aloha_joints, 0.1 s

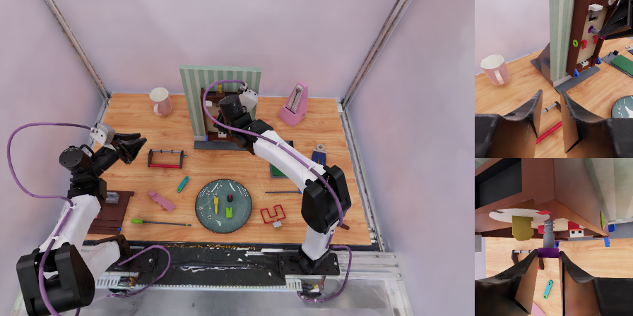R joints 38 104 90 -20 18 49, 428 -4 229, 82 24 -53, -7 -86 -50, 25. L joints 15 59 28 36 51 -3, 331 252 256, 80 -60 4, -60 -80 0, 24. Camera -120 -49 917, 50 -1 -86, 1 -100 2
[0.256, 1.036, 0.491, 0.627, 0.897, -0.054, 0.28, 0.672, 1.807, 1.568, -0.341, 0.318, 0.852, 0.29]

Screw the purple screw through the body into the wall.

[0.256, 1.036, 0.491, 0.627, 0.897, -0.054, 0.28, 0.673, 1.816, 1.583, -0.339, 0.314, 0.844, 0.00]
